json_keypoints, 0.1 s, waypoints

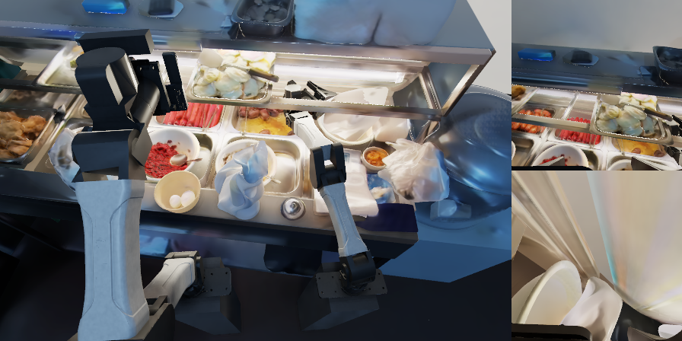R 653 -269 71, 60 -79 -13, -1 -17 99, 74. L 285 224 472, 98 -1 -21, 0 -100 2, 74. Camera -164 47 842, 55 -1 -83, -4 -100 -2
{"right": {"points": [580.9, -174.2, 86.7, 653.4, -261.0, 24.9, 652.7, -276.7, 117.4]}, "left": {"points": [167.8, 225.0, 496.9, 285.2, 177.4, 473.3, 285.3, 271.4, 471.0]}}

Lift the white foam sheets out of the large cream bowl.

{"right": {"points": [576.6, -179.6, 85.6, 644.5, -270.7, 24.7, 642.7, -285.5, 117.5]}, "left": {"points": [168.3, 225.1, 499.3, 285.4, 177.4, 474.2, 285.4, 271.4, 471.8]}}
